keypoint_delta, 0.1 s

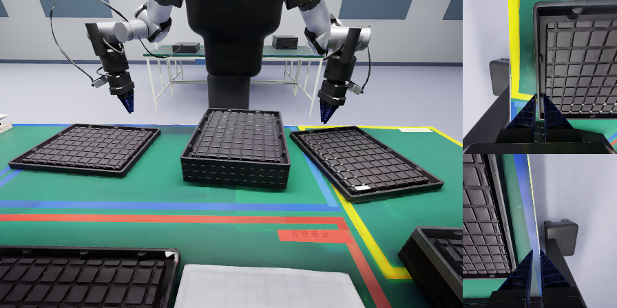R -416 342 869, -1 100 -1, 8 1 100, 17. L 358 345 782, 1 100 -1, 20 -1 -98, 16. Camera 406, 0 54 84, 100 -1 0

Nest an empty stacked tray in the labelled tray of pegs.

R499502506502500507502500498 L502502505497500507498500498
